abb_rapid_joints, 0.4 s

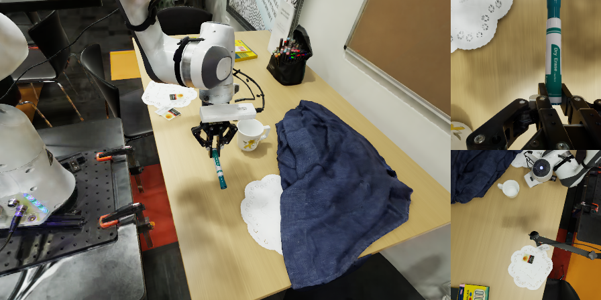R joints -32 23 34 -139 -50 143 -41, 443 0 107, -6 -25 -97, -100 9 4, 20. Camera 252 -468 650, 30 62 -72, 93 -36 8
MoveAbsJ [-32.3,22.6,34.0,-139.4,-50.1,143.4,-41.3], vmax, fine, tool0;
g_MoveTo 19.6;

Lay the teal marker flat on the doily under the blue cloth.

MoveAbsJ [-37.3,18.5,38.1,-146.4,-62.6,143.5,-34.3], vmax, fine, tool0;
g_MoveTo 0.4;
